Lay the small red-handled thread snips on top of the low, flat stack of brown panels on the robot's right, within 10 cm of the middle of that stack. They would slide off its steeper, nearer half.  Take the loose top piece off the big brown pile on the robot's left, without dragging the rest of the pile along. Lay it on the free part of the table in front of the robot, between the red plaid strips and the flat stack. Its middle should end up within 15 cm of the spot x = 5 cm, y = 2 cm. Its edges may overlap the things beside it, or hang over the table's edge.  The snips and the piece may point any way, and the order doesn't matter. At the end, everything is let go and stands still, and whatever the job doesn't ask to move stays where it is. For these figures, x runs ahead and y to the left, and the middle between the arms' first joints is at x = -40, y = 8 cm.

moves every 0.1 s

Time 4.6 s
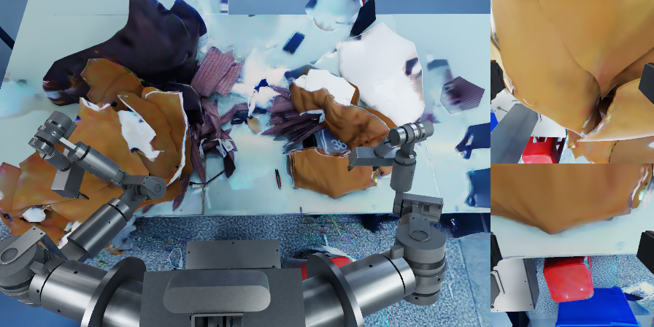C570 R620791352500600500600500499096e645776309 L353774329500600492505508600096e403757322

R490506504e493503501
R463521513498499502500e474510505
R429539520497498504500e450516507
R401550521497496503500e431519507
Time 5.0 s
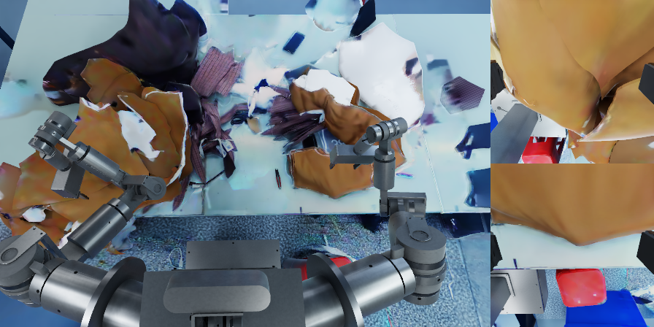C570 R598803359497600498600503501096e631780310 L353774329500600492505508600096e403757322

R383554514497494501500e419516505
R378550505499492499500e417511500
R387540497502492498500e424505496
R409528492503493498500e440501493
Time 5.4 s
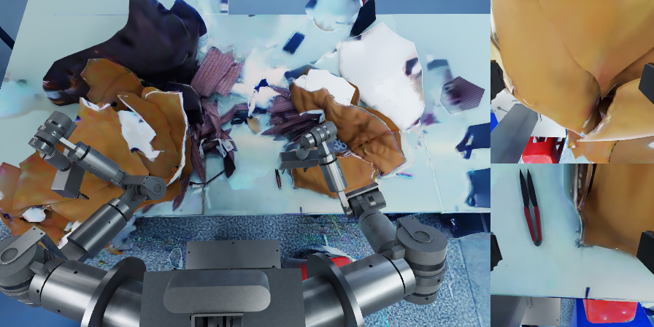C570 R551822360499600498599501510096e601784310 L353774329500600492505508600096e403757322

R444515492503494499500e463499494
R479504496e486500497
R496501499
hold
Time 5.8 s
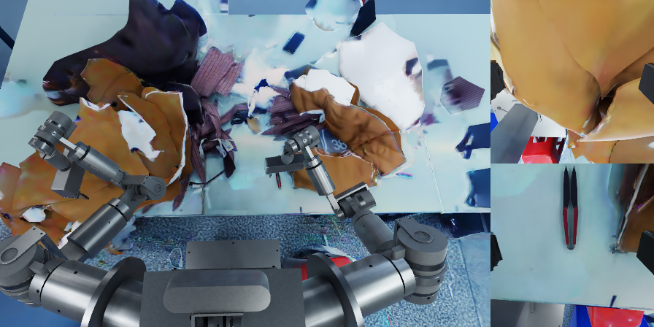C570 R541825359500600500599500514096e593784308 L353774329500600492505508600096e403757322

hold
hold
R500506500500500500460
R500512500499500500460
R501514499499500500472
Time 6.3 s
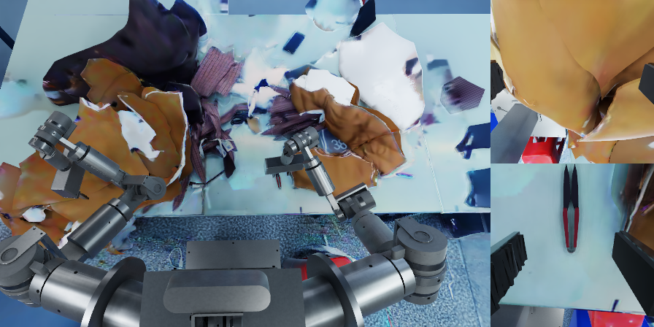C570 R541828359499600500599501514056e593784308 L353774329500600492505508600096e403757322

R500514500500500500485
R500514500500500500494
R500514499
R501514499
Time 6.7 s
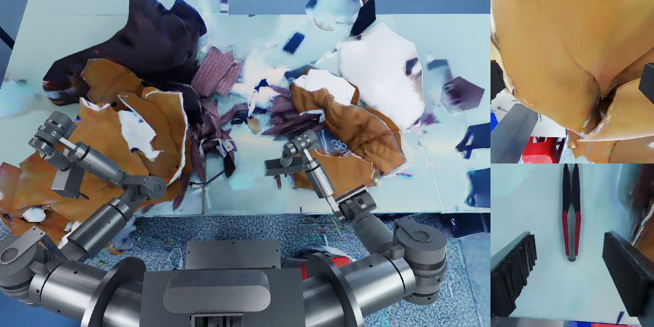C570 R541834359499600500599501514047e594786306 L353774329500600492505508600096e403757322

R501513500
R500512500
R500510499
R500509499
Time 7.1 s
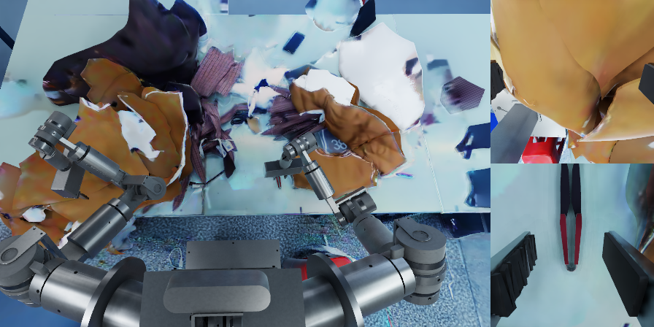C570 R541839359499600500599501514046e594787304 L353774329500600492505508600096e403757322

R500509500
R500508500
R500507500
R500506500
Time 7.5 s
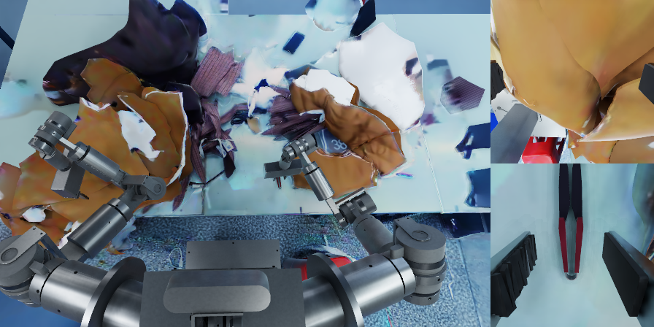C570 R541842359499600500599501514046e595787303 L353774329500600492505508600096e403757322

R500506499
R500505499
R500505500
R500504500
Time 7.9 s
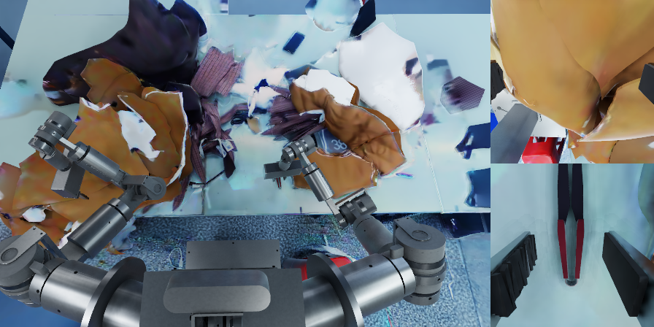C570 R541844359499600500599501514046e595788303 L353774329500600492505508600096e403757322

R500504500
R500504500
R500503500
R500503500
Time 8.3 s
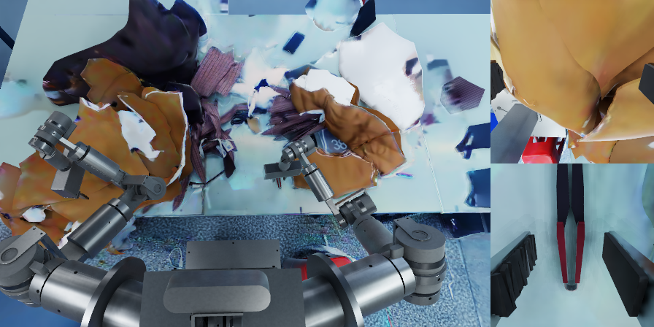C570 R541846359499600500599501514046e595788302 L353774329500600492505508600096e403757322

R500502499
R500502499
R500503500
R500503500
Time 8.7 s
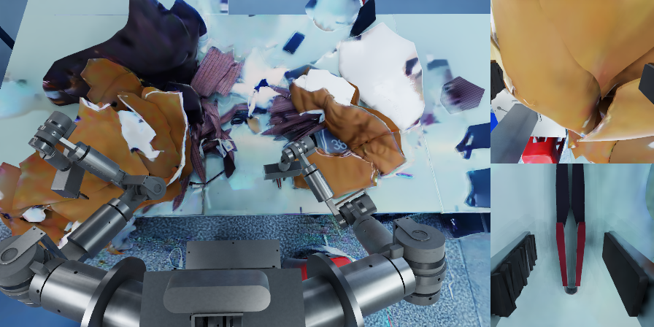C570 R541847359499600500599501514046e595788302 L353774329500600492505508600096e403757322

R500502500
R500502500
R500502500
R500503500
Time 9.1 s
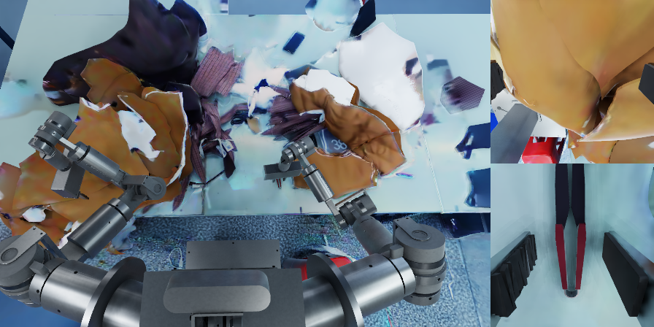C570 R541847359499600500599501514046e595788302 L353774329500600492505508600096e403757322

R500503500
R500502500
hold
hold
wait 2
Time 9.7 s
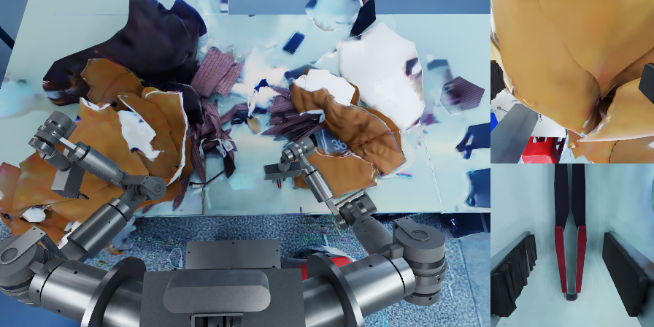C570 R541848359499600500599501514046e595788302 L353774329500600492505508600096e403757322

R500500500500500499460
R500500500500500499460
R500500500500500500478
R500500500500500500486
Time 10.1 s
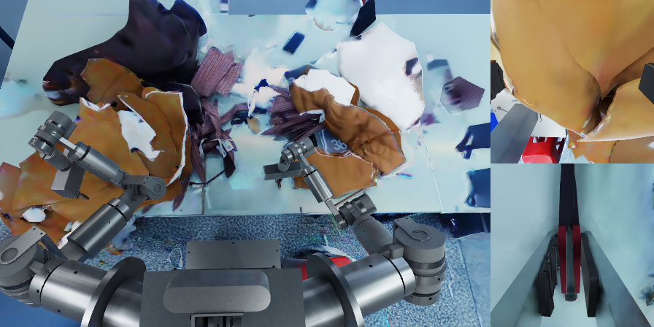C570 R541848359500600500599500514014e595788302 L353774329500600492505508600096e403757322

R500500500500500500486
R500500500500500500486
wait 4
R506477500
R511455500
R519451502
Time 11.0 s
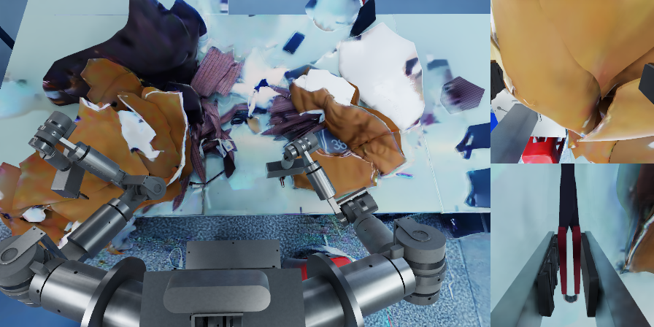C570 R544836358500600499599500515014e597787305 L353774329500600492505508600096e403757322

R526453502
R529454502
R529454502
R516474502
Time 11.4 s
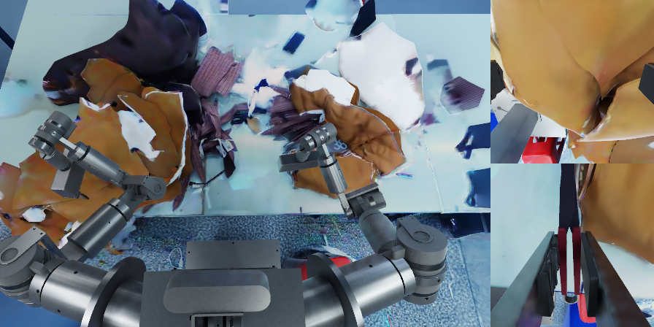C570 R555818358500600499599500514014e602784310 L353774329500600492505508600096e403757322

R504494502
hold
hold
R514505506e510500500
R551518520498499500490e538501499
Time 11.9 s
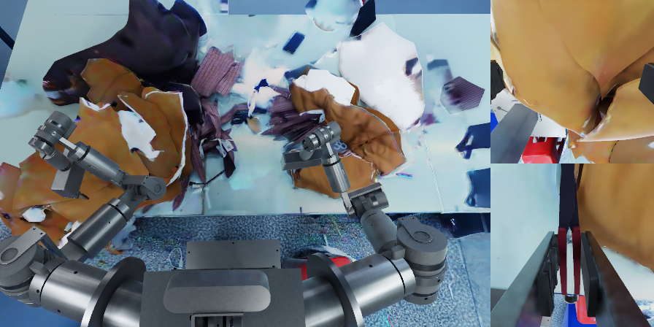C570 R562819361500600499599500515014e608783310 L353774329500600492505508600096e403757322

R594528532e566498496
R619526534500502500490e580494490
R615517527501502500490e574490487
R580508516501501499490e549491491
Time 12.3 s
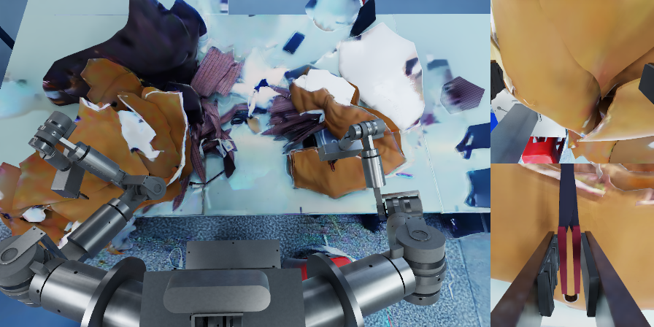C570 R605828375499600499599501515014e635781308 L353774329500600492505508600096e403757322

R534502506e520496496
R507500501
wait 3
R500501500
R500502500
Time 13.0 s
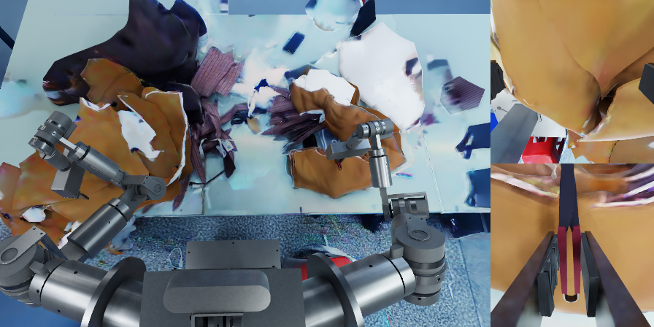C570 R610828376500600500599500515014e639780307 L353774329500600492505508600096e403757322

R500503500
R500503500
R500502499
R500502499
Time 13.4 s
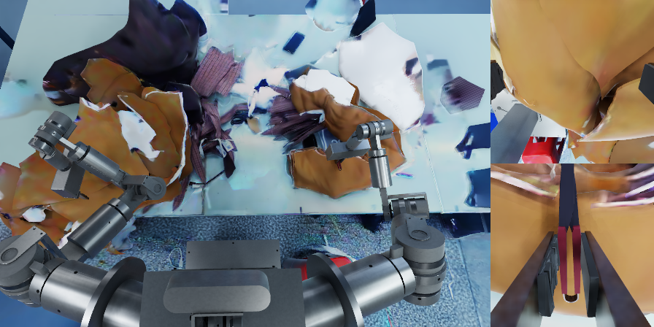C570 R610829376500600500599500515014e639781307 L353774329500600492505508600096e403757322

R500503500
R500503500
R500503500
R499503500
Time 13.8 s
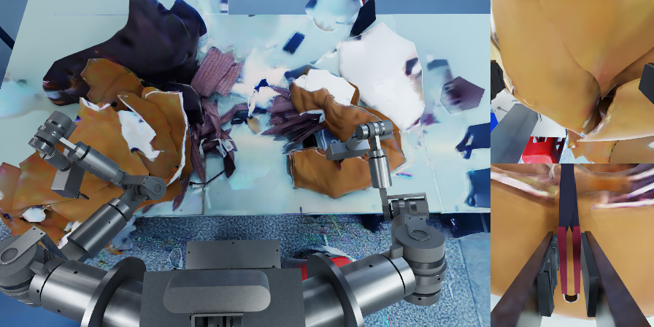C570 R610830376500600500599500515014e639781306 L353774329500600492505508600096e403757322

R499503500
R500503500
R500502500
R500502500
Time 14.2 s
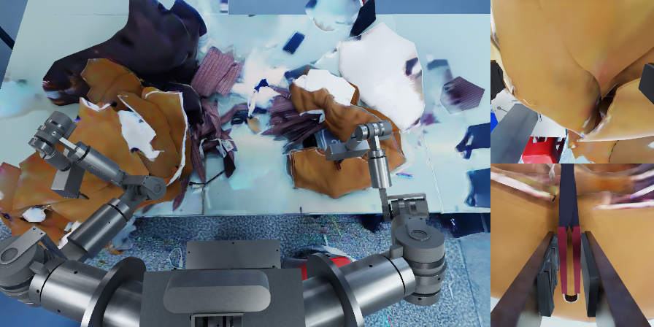C570 R610831376500600500599500515014e639781306 L353774329500600492505508600096e403757322

R500503500
R500503499
R500503499
R500503500
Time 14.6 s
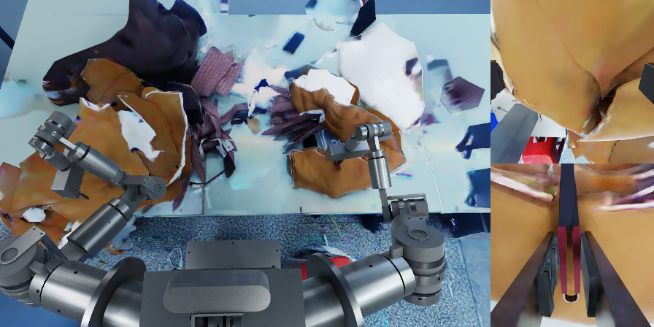C570 R610832376500600500599500515014e639781306 L353774329500600492505508600096e403757322

R500502500
R500502500
R500503500
R500500500
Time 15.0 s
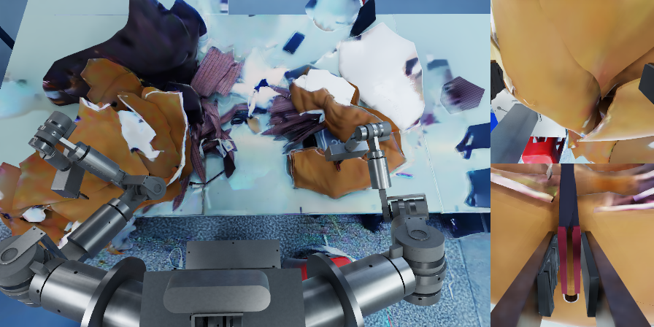C570 R610833376500600500599500515014e639781306 L353774329500600492505508600096e403757322

R500500500
hold
hold
R500500500500500500518
R500500500500500500518
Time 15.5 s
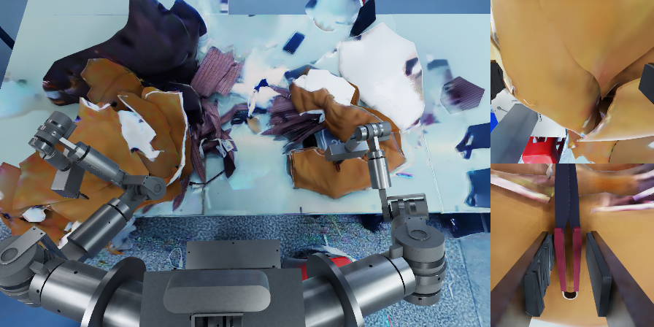C570 R610833376500600500599500515027e639781306 L353774329500600492505508600096e403757322

R500500500500500500509
hold
hold
hold
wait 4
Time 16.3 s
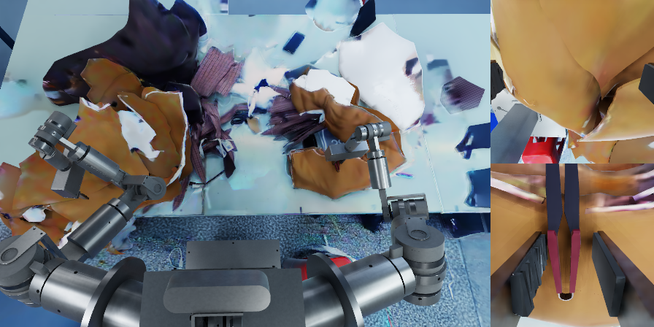C570 R610833376500600500599500515031e639781306 L353774329500600492505508600096e403757322

R502478498
R504455497
R509448494
R513450489
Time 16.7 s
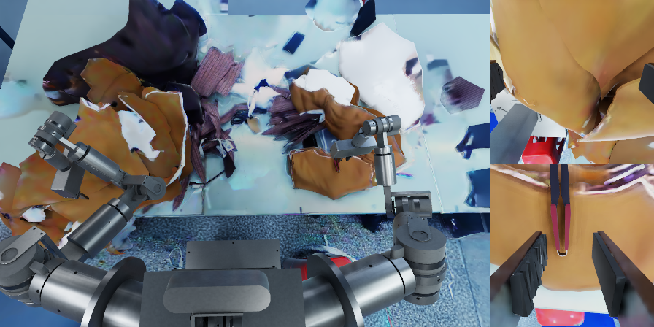C570 R612816373500600499599500515031e641778310 L353774329500600492505508600096e403757322

R516452486
R517452486
R510472493
R503493500
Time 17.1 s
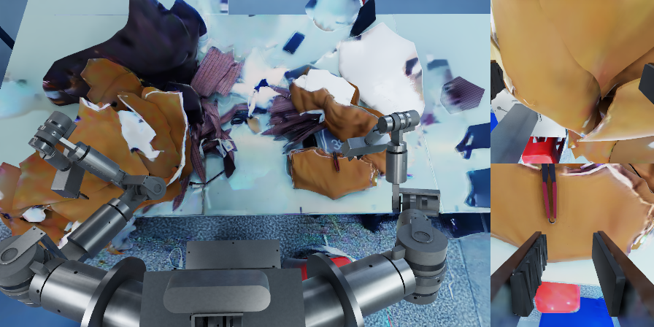C570 R617801368500600499599500515031e645774312 L353774329500600492505508600096e404757322

hold
hold
L499497508501506502500e502498500
L497490529503523506500e506495500
L499482554504541511500e511490500
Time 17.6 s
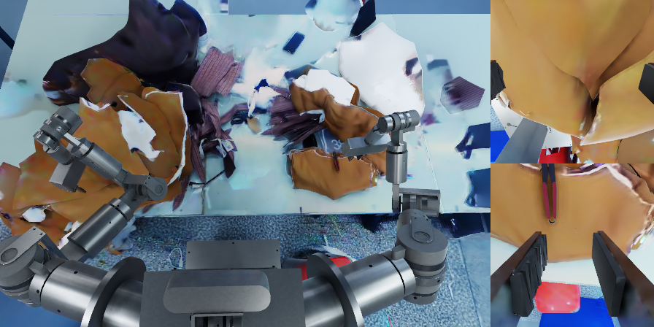C570 R618801368500600499599500515031e645774312 L352771338492600496529506595096e405756322

L507475571504550515500e515487500
L518471575504551515500e516486499
L524474564503544513500e513488500
L519484541501527509500e508492499
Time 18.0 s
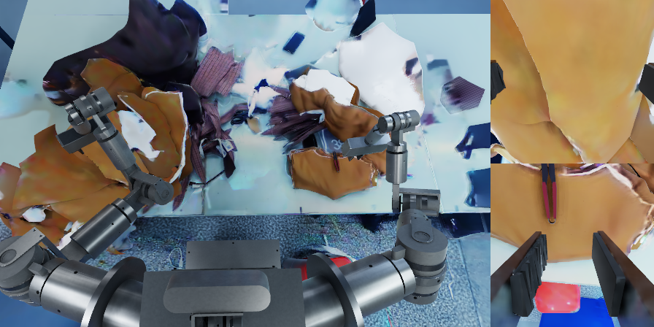C570 R618801368500600500599500515031e645774312 L358761366474596513581514557096e411751322

L509494515500510503500e503497500
L502499502
hold
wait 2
L494512504e497507497
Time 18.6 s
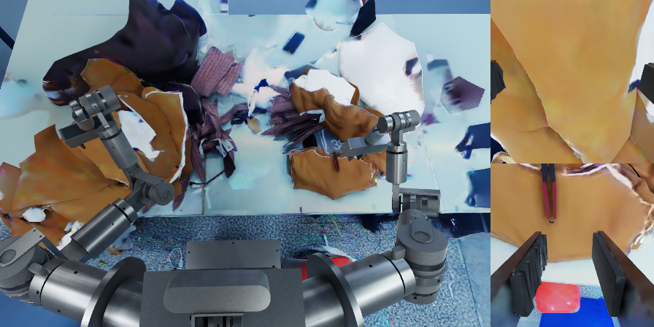C570 R618801368500600500599500515031e645774312 L359761369474595514584515553096e411751322

L484536510500501500500e492520491
L483541510e491523489
L492521503e495512494
L498505500
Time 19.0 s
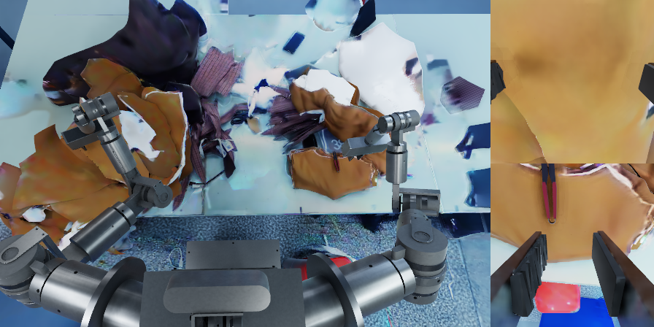C570 R618801368500600500599500515031e645774312 L354772372474595514584515552096e409757319

hold
hold
hold
L500501500500501500479
L500502500500501500479
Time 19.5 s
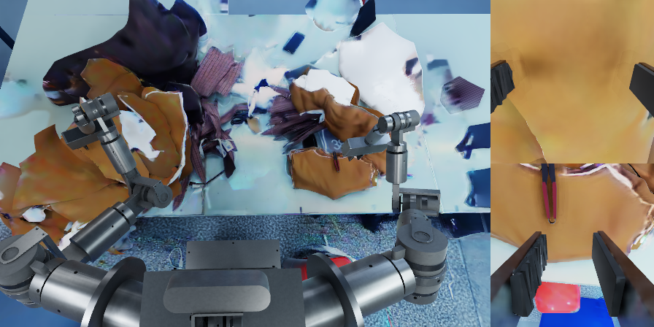C570 R618801368500600500599500515031e645774312 L354772372474595514584515551080e408758319

L500502500500500500493
L499502500e489508500
L499503500e486509501
L498503500
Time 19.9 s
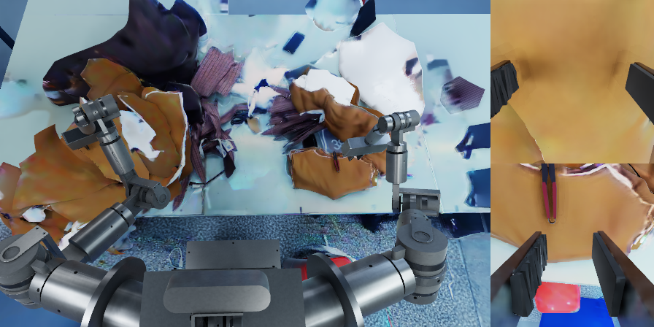C570 R618801368500600500599500515031e645774312 L354773372474595514584515551077e405760319

L499502500
L499502500
L500502501e491506500
L500503501e489507500
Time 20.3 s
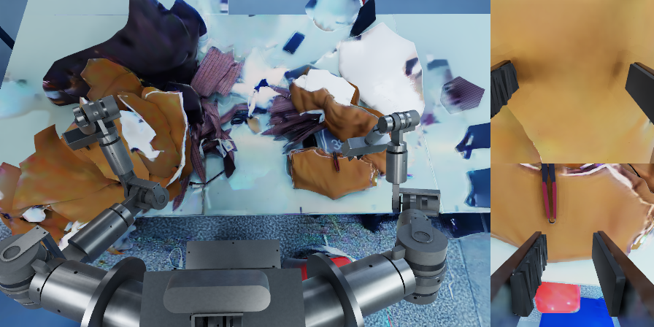C570 R618801368500600500599500515031e645774312 L354774372474596514584515551076e403761319

L498503500
L499502500
L500500500
hold
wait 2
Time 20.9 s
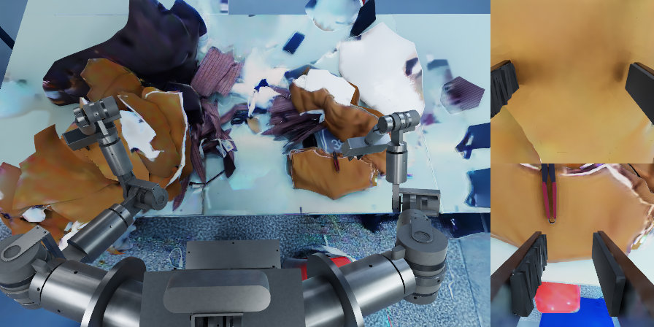C570 R618801368500600500599500515031e645774312 L354775372474595514584515551076e402762318

L500500500500500500460
L500500500500500500460
L500500500500500500460
L500501500500500500460
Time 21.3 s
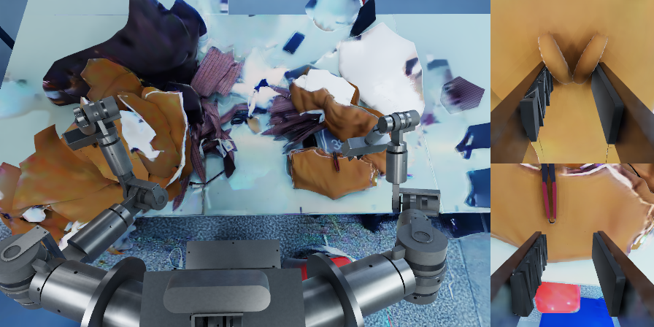C570 R618801368500600500599500515031e645774312 L354775372474595514584515552027e402762318

L500501500500500500474
L500500500500500500474
L500500500500500500474
hold
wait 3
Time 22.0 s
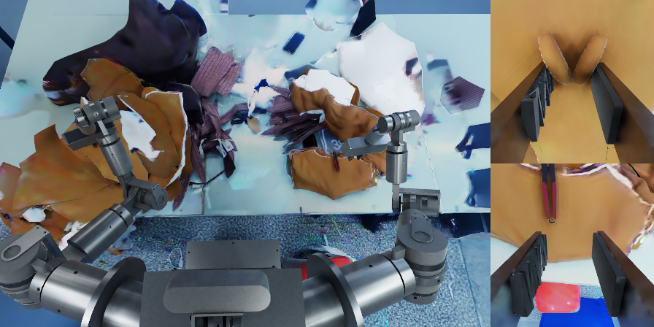C570 R618801368500600500599500515031e645774312 L354775372474595514584515552027e402761319

L502480499
L503460499
L509455499
L515456497501500500483
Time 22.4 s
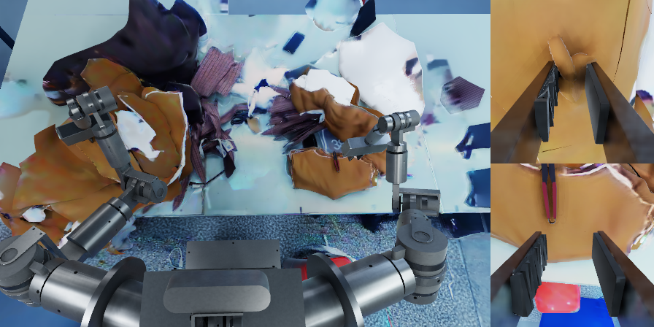C570 R618801368500600500599500515031e645774312 L357760371474596514584515552018e403753325

L522460495500500500483
L527463494500500500483
L530465493
L531465492
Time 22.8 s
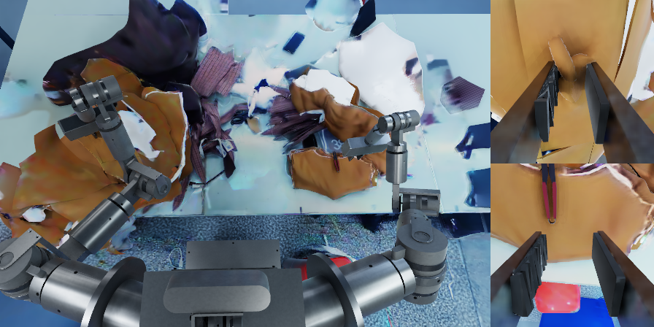C570 R618801368500600500599500515031e645774312 L368744368474596514584516552018e408743328

L518480496
L504495500
hold
hold
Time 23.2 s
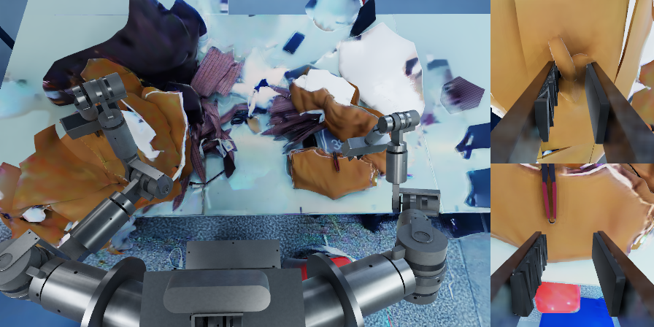C570 R618801368500600500599500515031e645774312 L371741367474596514584515552018e411740329

hold
L502500502501501500490e500501499
L506500507502501501490e501502498
L512500513504502502490e503503496
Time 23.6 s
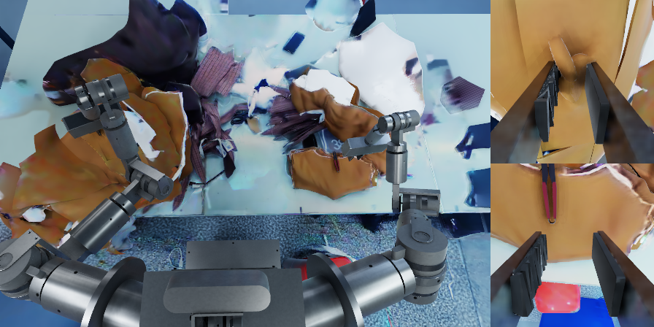C570 R618801368500600500599500515031e645774312 L373741370473595517585515551018e411740328

L519500519505503502490e504505494
L527501523506503502490e505506493
L536503525508504501490e506508491
L546506525508506500490e507510489
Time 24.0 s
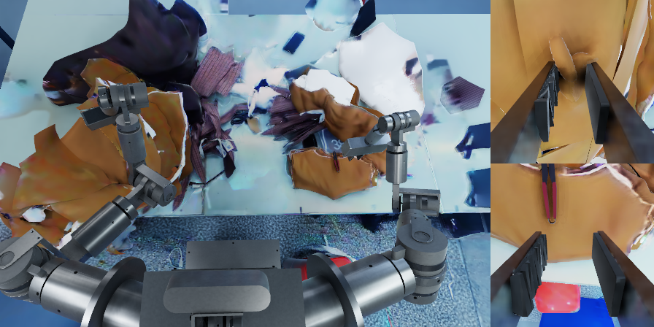C570 R618801368500600500599500515031e645774312 L386742381473592528587511548018e413743325

L555509524508506499490e508510488
L564513520507506497490e508510487
L572518514505507495490e509510486
L577523506503507493490e509510485
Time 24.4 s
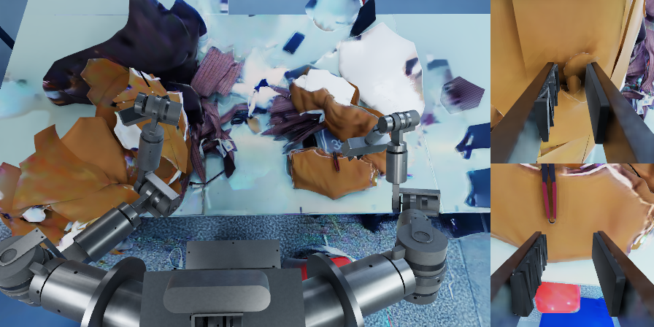C570 R618801368500600500599500515031e645774312 L415748389482590540592501540018e417747319

L581527497501506492490e509510485
L582531488499505492490e509509484
L580534479497504491490e509509484
L575536471495503491490e508509484
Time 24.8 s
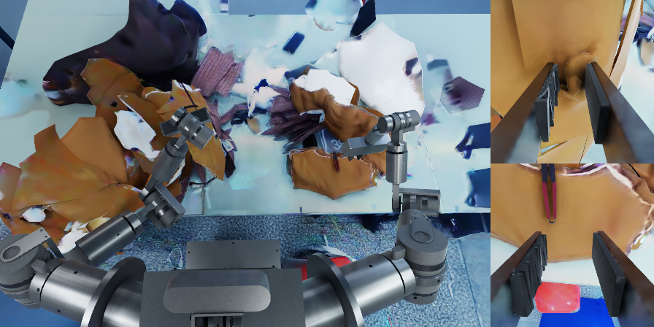C570 R618801368500600500599500515031e645774312 L451762384497592538593488534018e421751313

L569536465493502492490e508507485
L561534462492501492490e507506486
L552531461491500493490e506505488
L542527464492500495490e506504489
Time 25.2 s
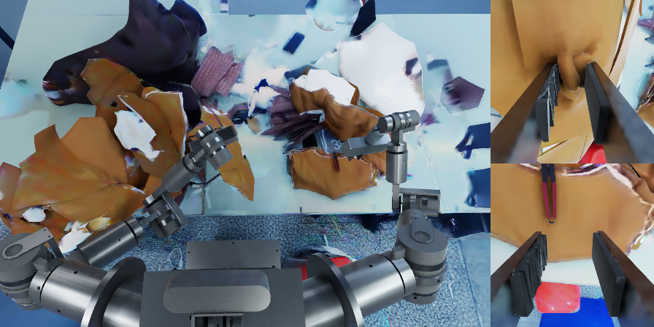C570 R618801368500600500599500515031e645774312 L476776368509596527592482535018e424754307

L533521469493499497490e505503491
L523516476494499498490e503502494
L512509486497500498490e501502496
L504503495e500502498
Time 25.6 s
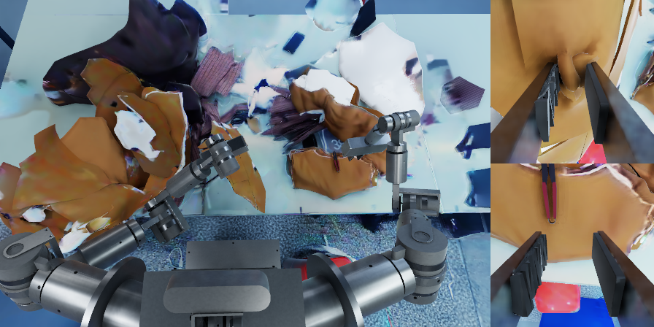C570 R618801368500600500599500515031e645774312 L485782360512597521591481537018e425755305

hold
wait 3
L505505500e501500499
L516520500500501501490e501500498
L526539499500503501490e501501497
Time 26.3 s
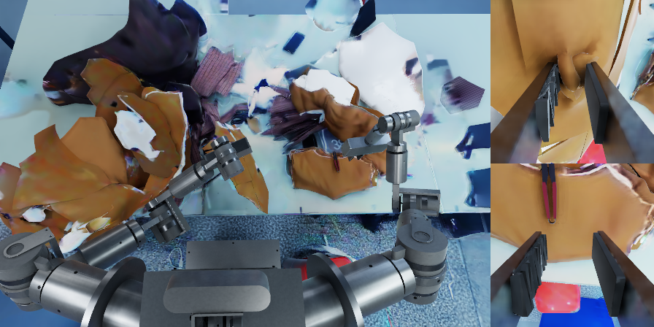C570 R618801368500600500599500515031e645774312 L490788360512597521591481536018e425755304

L531555498e501503495
L530567497e501503494
L523573497e502503494
L513572499e502503494
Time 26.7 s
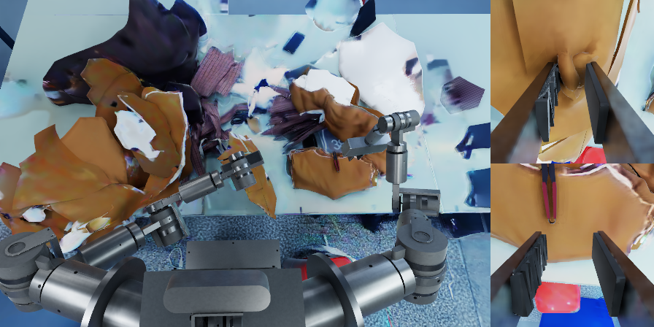C570 R618801368500600500599500515031e645774312 L502817360513597520592480535018e426756302

L505564501500498501490e502502495
L500550502e502501496
L497529502500498500490e501501497
L498510500e500502498
